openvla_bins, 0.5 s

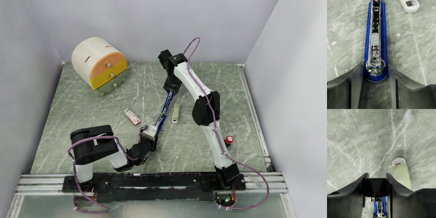R 46 -89 1067, 10 29 95, 91 37 -21, 27. L -54 134 1007, 37 -59 72, 92 36 -18, 37. Camera 948, 4 -52 -85

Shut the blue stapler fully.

113 143 81 122 123 124 67 128 127 128 128 128 128 0
